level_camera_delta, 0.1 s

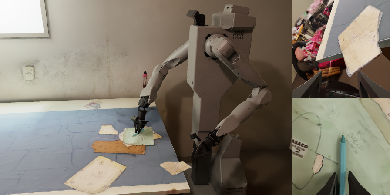R -61 861 1646, -23 90 -37, -84 0 54, 17. L 277 833 1279, -74 34 -58, -20 71 68, 50. Base. Head 0 60. Camera 884, 0 34 94, 100 0 0

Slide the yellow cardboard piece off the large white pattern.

R500500500500500500508 L500500500500500500501 B500500500
